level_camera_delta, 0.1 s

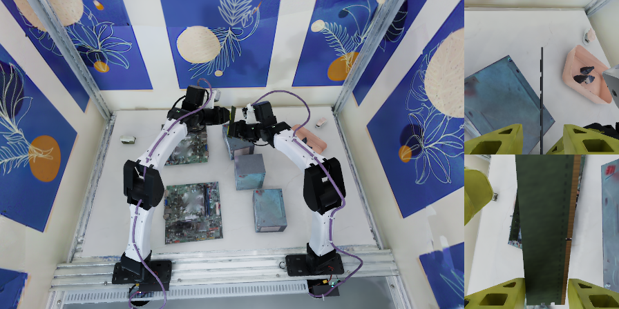R 6 817 609, -72 59 36, 68 70 22, 26. L -18 770 655, 67 57 47, 74 -57 -36, 23. Camera 1002, 1 85 53, 100 -1 0

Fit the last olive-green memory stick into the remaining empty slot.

R501496499501500500475 L499496499501500500499
